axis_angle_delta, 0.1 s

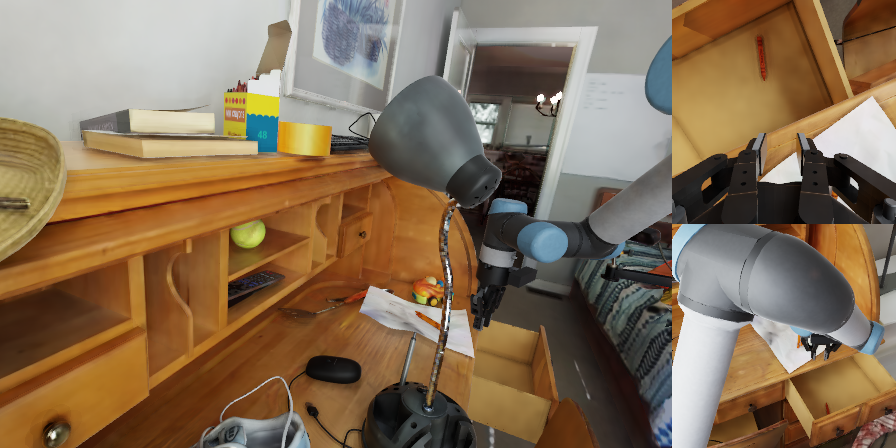R 426 -426 216, 1 1 -100, 42 91 1, 28. Camera 459 477 645, 38 -89 -26, -91 -41 10

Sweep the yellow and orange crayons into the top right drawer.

position: 10.3 0.4 1.1; rotation: -0.15 0.05 -0.99 4.6; gripper: 2.8
